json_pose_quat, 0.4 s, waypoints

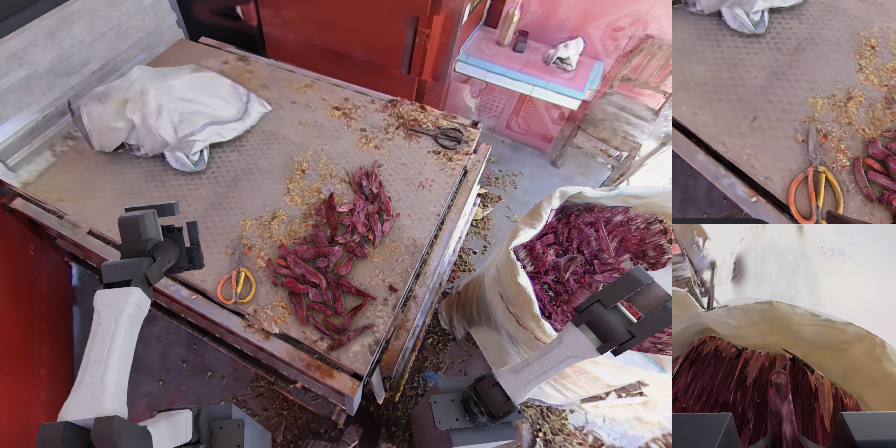R 213 -856 152, 29 -76 -58, -94 -34 -2, 20. L 337 306 215, 72 -1 -69, 0 -100 2, 73. Camera -127 -5 971, 57 -4 -82, -10 -99 -3
{"right": {"position": [0.213, -0.856, 0.152], "rotation": [0.258, 0.725, -0.512, 0.381], "gripper": 0.020}, "left": {"position": [0.337, 0.306, 0.215], "rotation": [0.007, 0.920, 0.005, 0.392], "gripper": 0.073}}

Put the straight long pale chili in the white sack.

{"right": {"position": [0.199, -0.850, 0.062], "rotation": [0.241, 0.745, -0.520, 0.341], "gripper": 0.018}, "left": {"rotation": [0.007, 0.920, 0.005, 0.391]}}
